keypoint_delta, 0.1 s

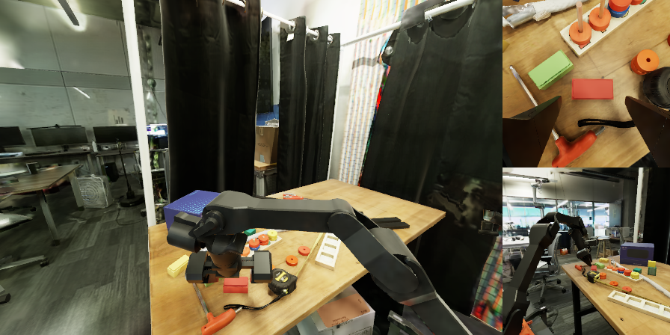R -53 377 368, 4 90 44, 100 -2 -4, 80. Camera 429, -1 25 97, 100 3 0

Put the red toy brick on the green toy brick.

R500512506503499499495500500
